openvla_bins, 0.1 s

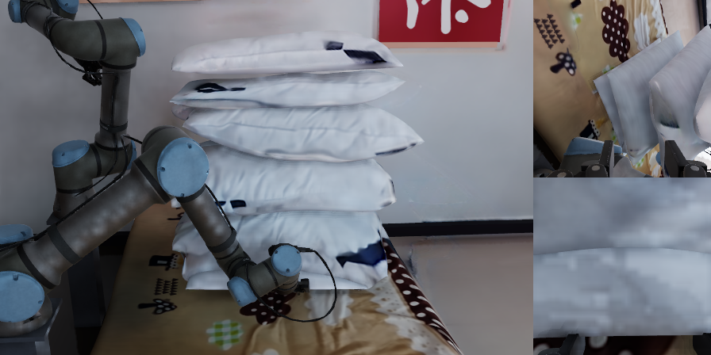R 48 337 1738, 0 42 91, 100 1 -1, 88. L -550 -336 2085, 69 72 -2, 63 -61 -49, 46. Camera 950, 0 -94 -35

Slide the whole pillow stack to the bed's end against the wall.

128 127 131 128 128 128 255 128 128 128 128 128 128 135
